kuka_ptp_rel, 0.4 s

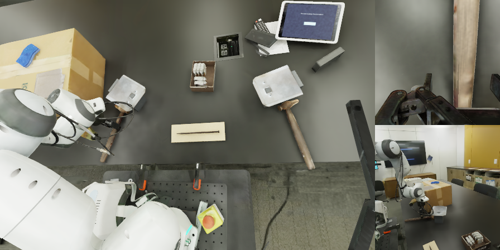R joints 47 52 -5 -109 0 154 63, 416 372 43, -4 -12 -99, 32 94 -13, 77. Camera 147 -203 954, 28 20 -94, 3 -98 -20

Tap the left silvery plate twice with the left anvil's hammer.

PTP_REL {A1 -0.33, A2 0.63, A3 0.22, A4 0.57, A5 0.09, A6 -0.09, A7 -0.34}
GRIP(76.3)
